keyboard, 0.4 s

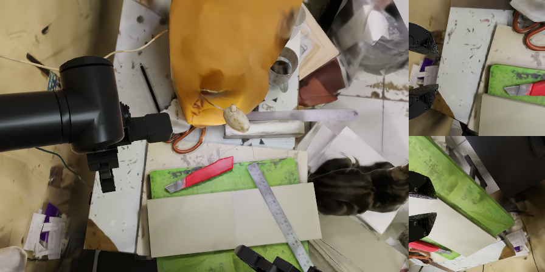R 81 930 -44, -53 79 32, -62 -62 48, 21. L -211 904 123, -13 96 -24, 22 -21 -95, 46. Camera 1001, 0 97 23, 100 0 0

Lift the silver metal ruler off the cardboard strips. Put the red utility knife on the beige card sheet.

R> d28 r1 s2 k2 q14 l8 L> d40 f1 s2 i4 q3 l5
